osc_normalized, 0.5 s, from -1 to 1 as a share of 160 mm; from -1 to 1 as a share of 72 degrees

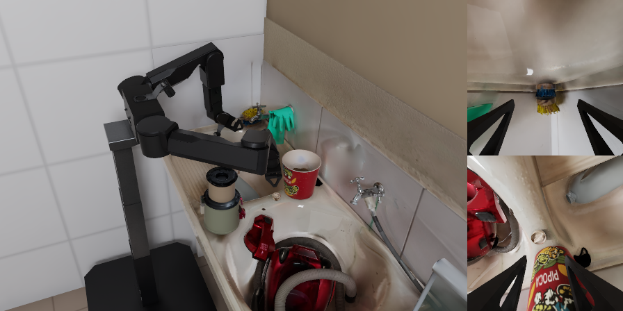R 449 -257 349, 18 3 -98, 33 94 9, 61. L 501 292 310, 74 27 -62, -34 94 -1, 99. Camera -212 -1445 1393, 31 76 -56, 93 -38 0

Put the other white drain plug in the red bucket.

[0.011, -0.029, -0.110, -0.024, 0.025, 0.093, -0.23, 0.000, 0.000, 0.000, 0.000, 0.000, 0.000, -0.98]
